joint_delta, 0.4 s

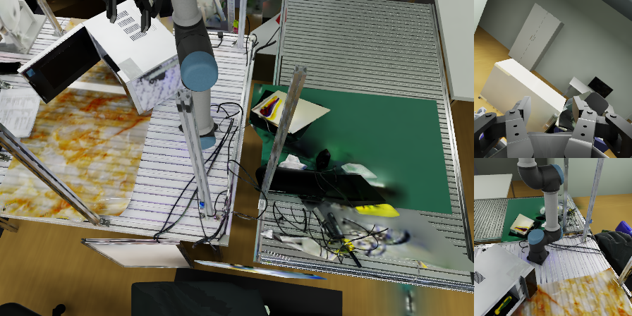R joints -305 -94 6 -37 -12 -89, 294 254 1013, 66 73 -18, 68 -48 55, 49. Camera 543 753 1472, -33 -31 -89, -68 74 0

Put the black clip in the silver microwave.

R506393394401614521501
